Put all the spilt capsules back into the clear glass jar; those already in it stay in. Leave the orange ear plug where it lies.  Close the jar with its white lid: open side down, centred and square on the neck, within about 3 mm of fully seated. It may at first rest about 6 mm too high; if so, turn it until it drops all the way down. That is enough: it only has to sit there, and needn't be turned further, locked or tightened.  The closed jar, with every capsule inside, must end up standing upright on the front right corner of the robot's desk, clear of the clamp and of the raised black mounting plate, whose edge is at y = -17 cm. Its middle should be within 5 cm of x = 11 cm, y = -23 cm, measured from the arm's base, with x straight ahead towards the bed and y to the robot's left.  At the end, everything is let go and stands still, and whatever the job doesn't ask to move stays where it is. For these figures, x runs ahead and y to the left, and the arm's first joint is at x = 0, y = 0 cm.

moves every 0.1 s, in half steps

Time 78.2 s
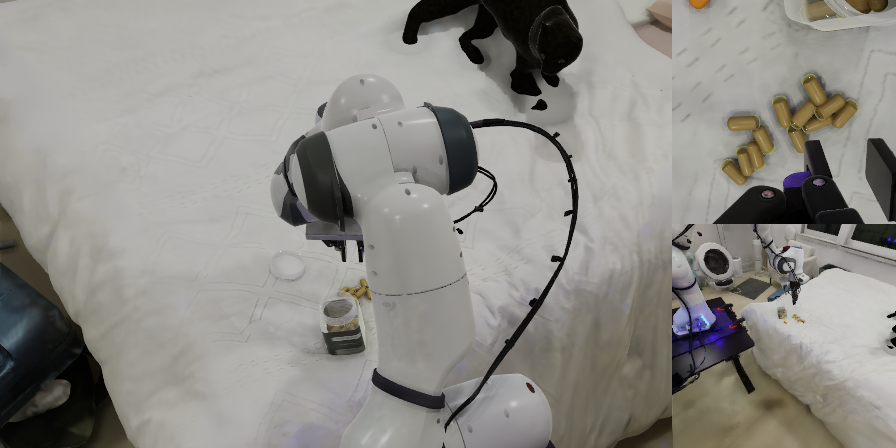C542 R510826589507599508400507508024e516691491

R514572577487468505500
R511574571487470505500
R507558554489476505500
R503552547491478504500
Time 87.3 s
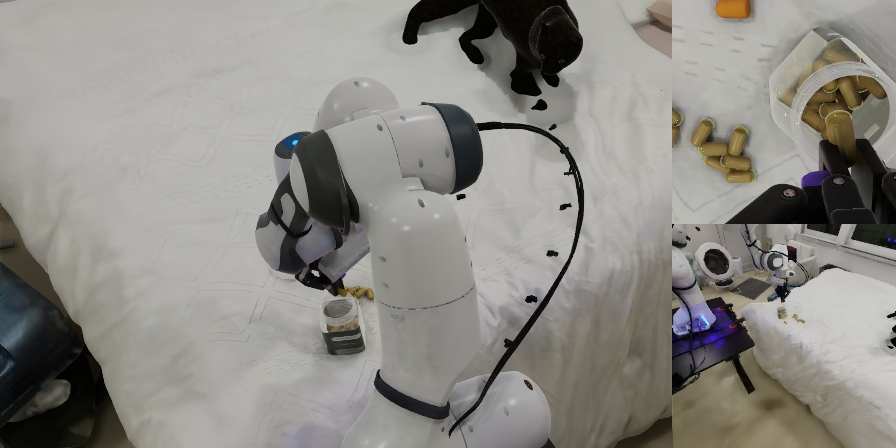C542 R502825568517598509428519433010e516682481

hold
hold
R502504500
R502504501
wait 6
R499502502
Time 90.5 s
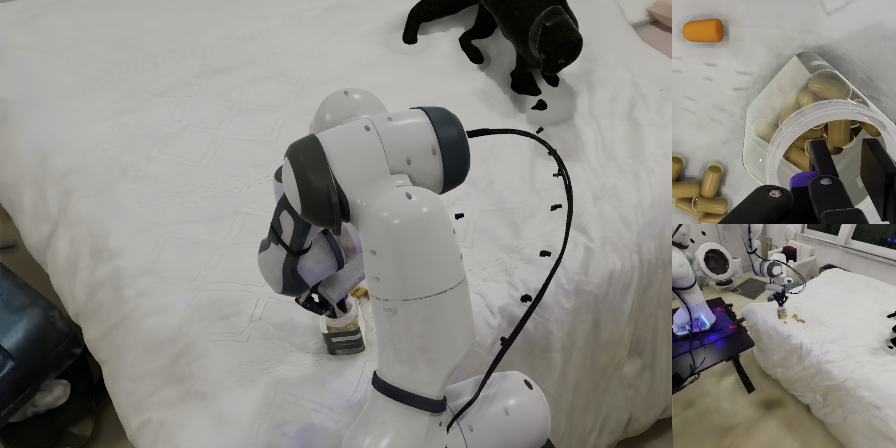C542 R503837565518598506428518432018e513687486

R500500510507500502500
R500498510507500502500
R500500508
R501500504
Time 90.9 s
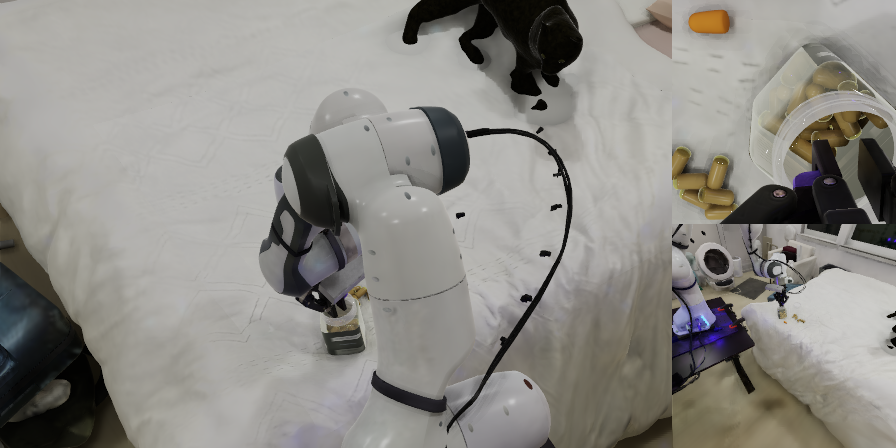C542 R503836567518598508428519433016e513687486

hold
R501502496
R501500494
R501500496
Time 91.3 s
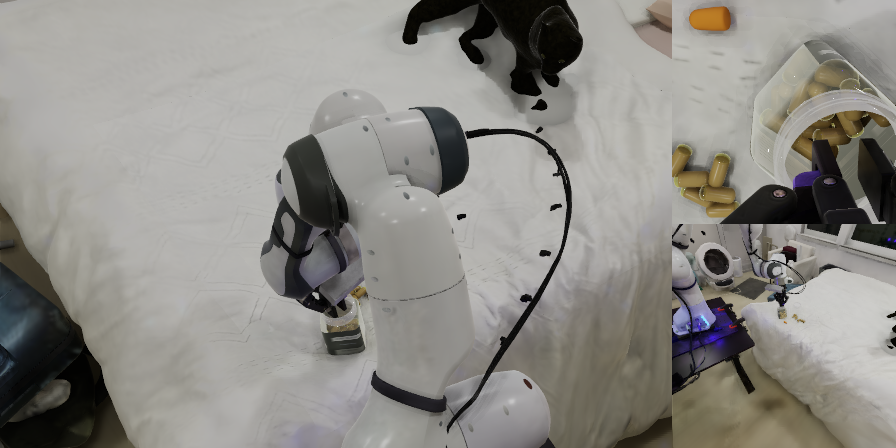C542 R503837567517598509428519433016e513687486

R500482498
R499462502
R498428509
R498396511
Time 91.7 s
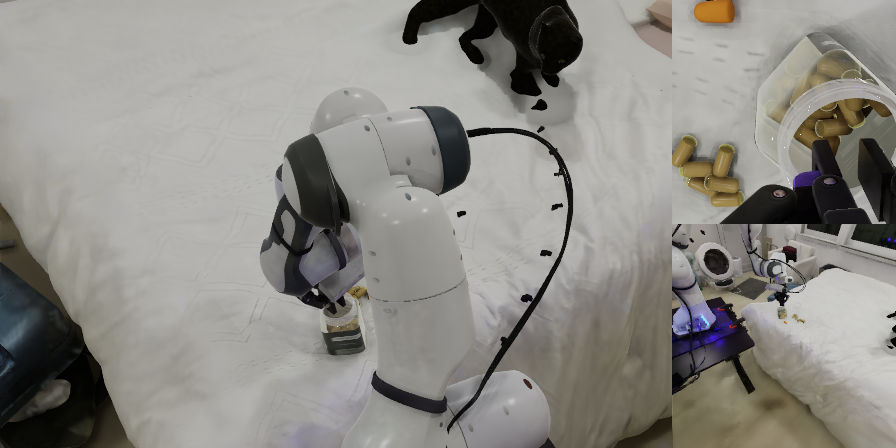C542 R502834568517598511428520433016e514686485

R515400527494490501510
R529416542490480502510
R543458558487470507507
R549492568484464510500
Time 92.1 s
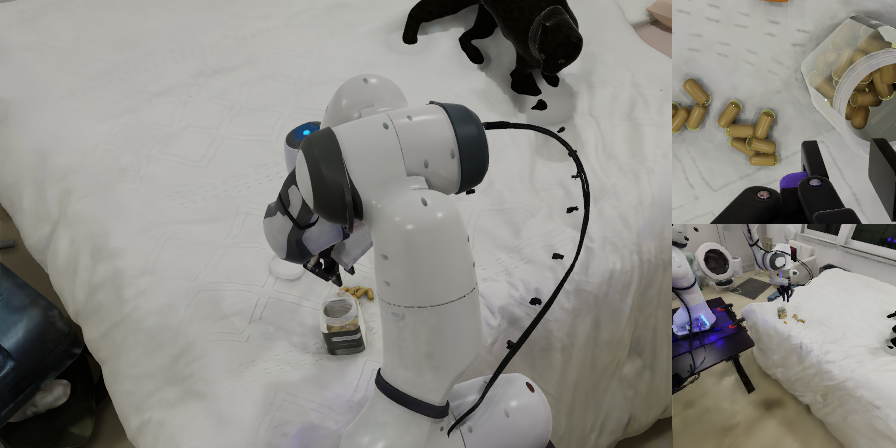C542 R506823575515598511434519427027e518683482

R544512562484466510500
R536534563484464510500
R528548567484462510500
R518546559484466510500
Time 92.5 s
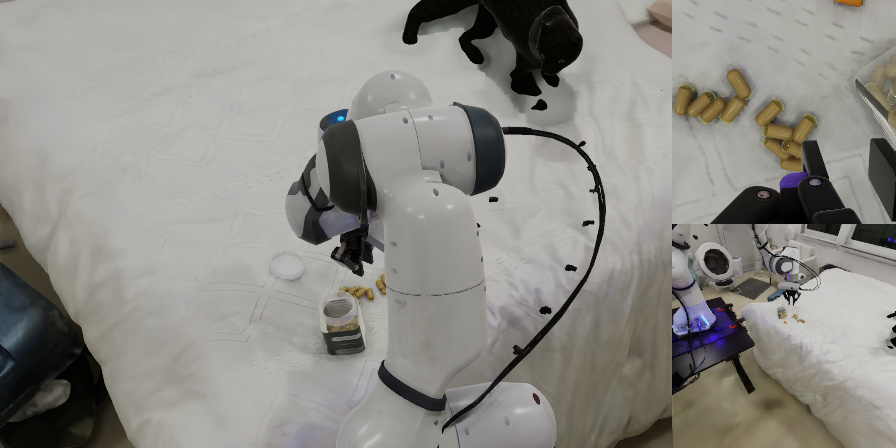C542 R515826583511599509447514416027e524687489

R518556559484466512500
R516560558484464512500
R513560554486466512500
R510556549486470512500
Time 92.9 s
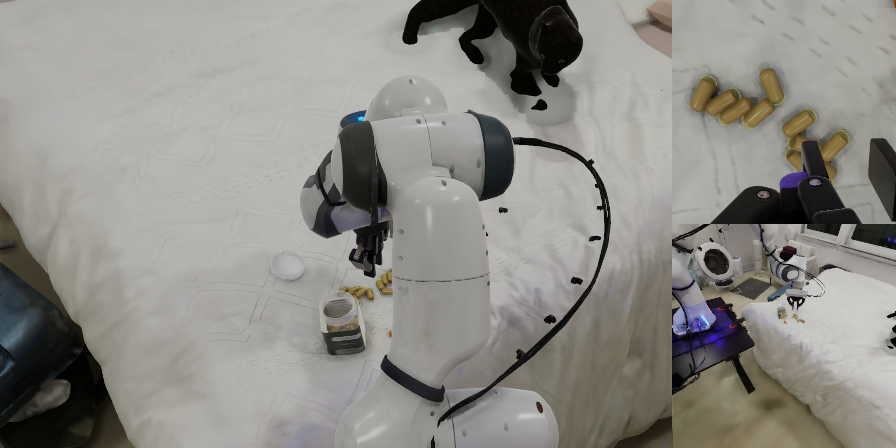C542 R519834590508600506461508408027e528695496

R504550542488474511500
R500540535488478511500
R497532530490482511500
R496524526490486511500
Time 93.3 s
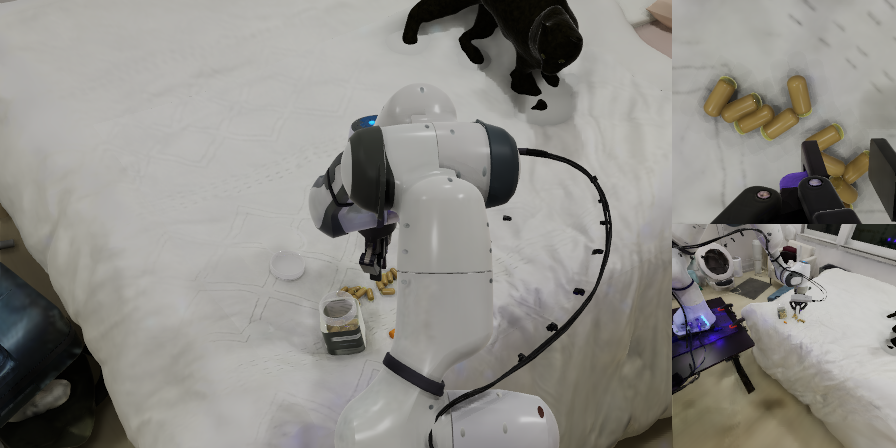C542 R522841594505600504470505405027e531701501

R493516520492488510500
R492514518492490510500
R494514516492490510500
R494514516492490510500
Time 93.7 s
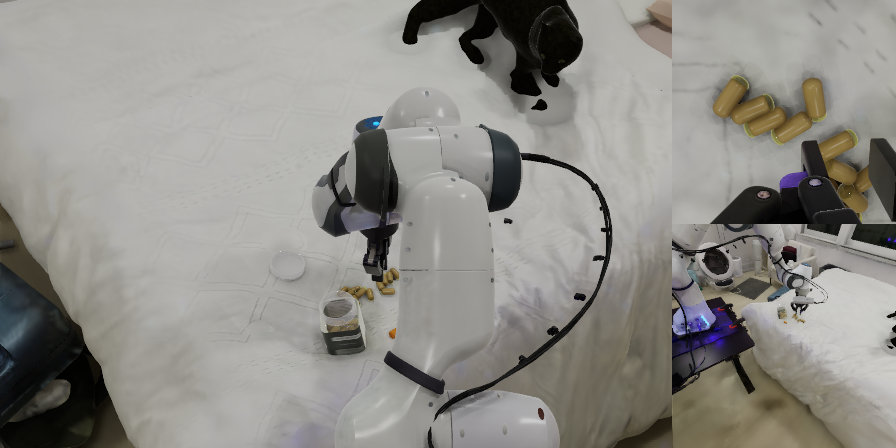C542 R522843595504600503474504404027e532704503

R495514515492490510500
R493510514492492510500
R492506510494494508500
R490502509494496508500
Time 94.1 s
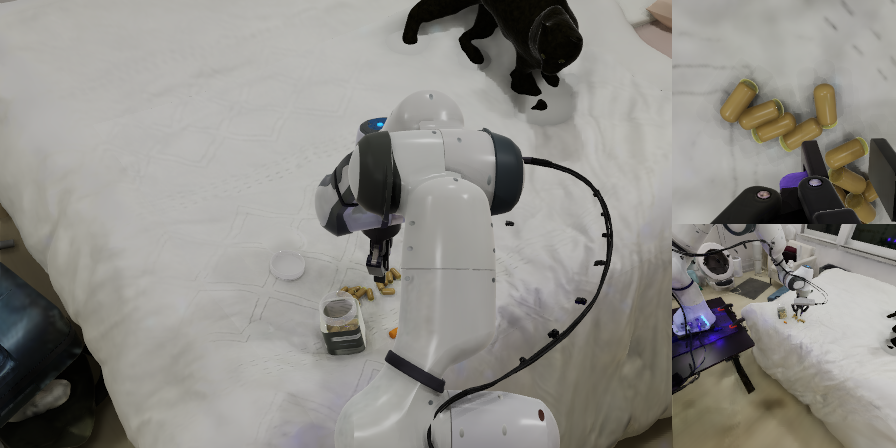C542 R523845597504600502477503403027e533706505

R489498507494496508500
R489498505494498508500
R489498505494498508500
R491498504496498507500
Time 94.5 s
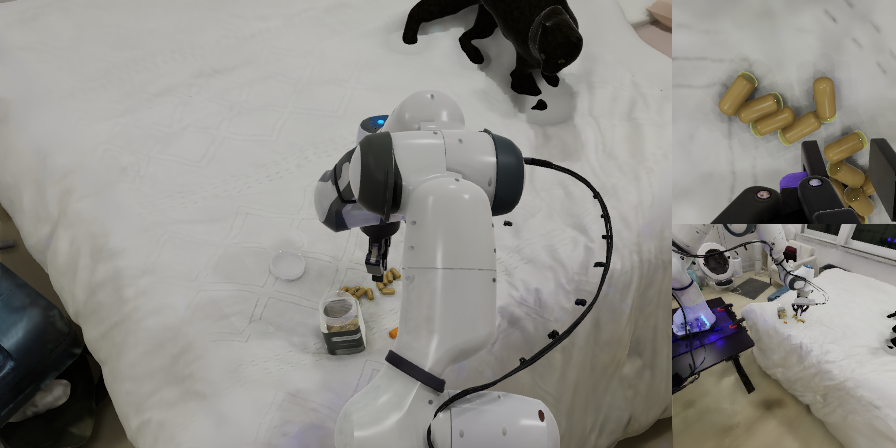C542 R522845597502600500478501403027e534707505

R495500503
hold
hold
hold
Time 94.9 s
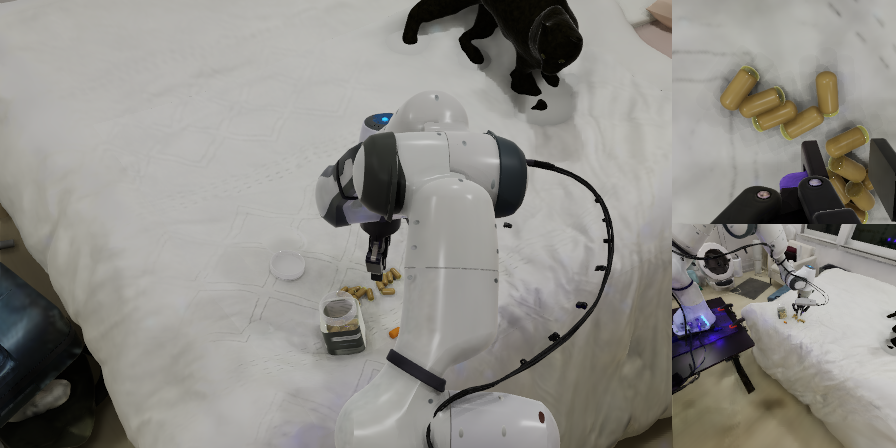C542 R522845597500600500478499402027e535707505

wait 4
R512508499500502498500
R524518498500506498500
R538532497500508498500
R547544497502510500500
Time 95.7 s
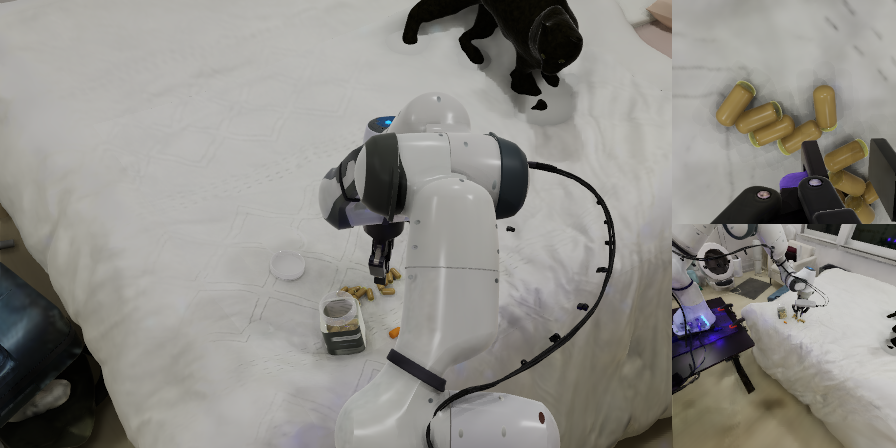C542 R524847596500600498477498403027e535709506

R543548500502508500500
R534546506504506499500
R519532510
R509518512
